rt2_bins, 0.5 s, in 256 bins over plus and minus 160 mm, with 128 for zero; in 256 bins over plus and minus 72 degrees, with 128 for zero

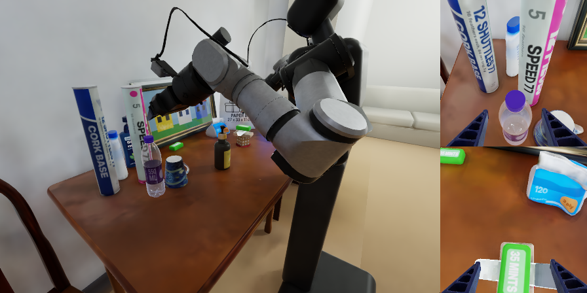R 402 -177 207, 70 19 -69, 26 -97 0, 67. L 371 433 315, 87 4 -50, 5 -100 1, 52. Camera -142 802 476, 54 -74 -40, -81 -59 0

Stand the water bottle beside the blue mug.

0 128 128 128 128 128 128 89 126 128 131 128 128 128 124
